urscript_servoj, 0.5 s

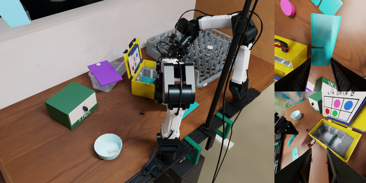R joints 4 100 78 -52 -51 -55, 358 -103 185, 13 78 -61, 93 -32 -20, 33. L joints -40 81 53 -48 -3 95, 229 79 101, 23 -10 -97, -68 69 -24, 46. Camera -356 698 881, 58 -48 -66, -63 -77 0
servoj([0.0732, 1.7429, 1.3580, -0.9037, -0.8837, -0.9601]) # right
rq_move(167) # right
servoj([-0.6906, 1.4174, 0.9287, -0.8459, -0.0508, 1.6577]) # left
rq_move(134) # left

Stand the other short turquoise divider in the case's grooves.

servoj([0.2304, 1.7589, 1.6972, -1.3336, -0.8792, -0.6128]) # right
rq_move(165) # right
servoj([-0.6744, 1.2379, 0.9800, -0.4972, -0.1349, 1.6296]) # left
rq_move(162) # left
